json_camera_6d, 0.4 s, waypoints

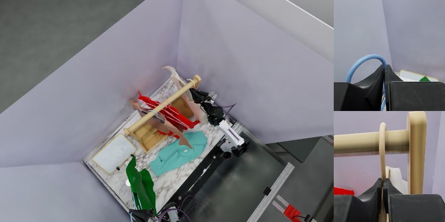R 157 -138 1044, -60 -75 -25, 71 -66 25, 6. L -156 450 738, -90 -42 -12, 36 -87 34, 5. Camera 1478, 0 -27 -96
{"right": {"position": [0.157, -0.138, 1.044], "rotation": [0.356, 0.028, -0.934, 0.712, -0.655, 0.252], "gripper": 0.006}, "left": {"position": [-0.156, 0.450, 0.738], "rotation": [0.244, -0.264, -0.933, 0.365, -0.867, 0.340], "gripper": 0.005}}

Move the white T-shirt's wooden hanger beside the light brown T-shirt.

{"right": {"position": [0.170, -0.135, 1.015], "rotation": [0.373, 0.058, -0.926, 0.715, -0.654, 0.247], "gripper": 0.000}, "left": {"position": [-0.156, 0.450, 0.738], "rotation": [0.245, -0.266, -0.932, 0.365, -0.866, 0.343], "gripper": 0.000}}
